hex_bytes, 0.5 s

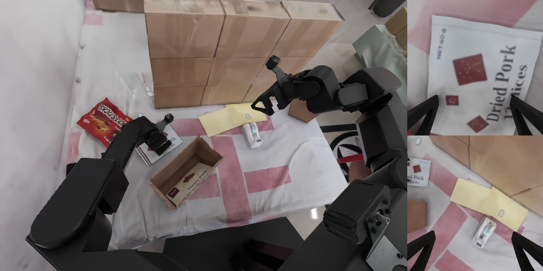R 273 439 362, -34 88 32, 70 0 72, 99. L -79 691 290, 12 98 17, 76 2 -65, 89. Base. Camera 711, 15 89 43, 99 -17 0

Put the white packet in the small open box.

8008008008008008000234DE89B7578B681D421180800800800
